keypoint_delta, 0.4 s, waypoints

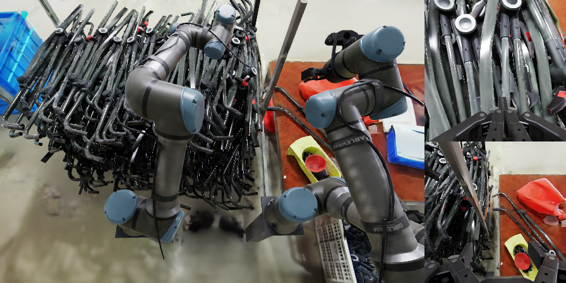R 369 614 559, 1 87 49, 100 -1 0, 88. L 48 861 912, -2 96 27, 93 12 -34, 0. Camera 1240, 1 89 46, 100 -1 0

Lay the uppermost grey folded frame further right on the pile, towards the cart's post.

L521532493507504500456487523
